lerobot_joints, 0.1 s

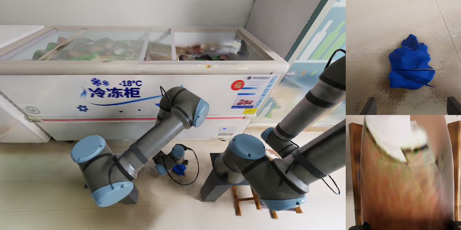R joints -158 -123 -150 3 93 -63, 10 -639 411, 7 0 -100, -9 -100 0, 75. L joints -139 -168 -126 34 97 -31, 186 -70 201, 23 -7 -97, -31 -95 0, 88. Camera -263 -4 1220, 68 -2 -73, -2 -100 1
{"right_j1.pos": -158.0, "right_j2.pos": -123.3, "right_j3.pos": -149.6, "right_j4.pos": 3.3, "right_j5.pos": 93.0, "right_j6.pos": -62.8, "right_grip.pos": 86, "left_j1.pos": -139.3, "left_j2.pos": -168.1, "left_j3.pos": -126.2, "left_j4.pos": 34.5, "left_j5.pos": 97.4, "left_j6.pos": -31.0, "left_grip.pos": 100}

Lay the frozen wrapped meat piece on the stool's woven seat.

{"right_j1.pos": -158.1, "right_j2.pos": -125.7, "right_j3.pos": -149.1, "right_j4.pos": 5.5, "right_j5.pos": 93.1, "right_j6.pos": -62.9, "right_grip.pos": 40, "left_j1.pos": -139.3, "left_j2.pos": -168.1, "left_j3.pos": -126.2, "left_j4.pos": 34.5, "left_j5.pos": 97.4, "left_j6.pos": -31.0, "left_grip.pos": 100}
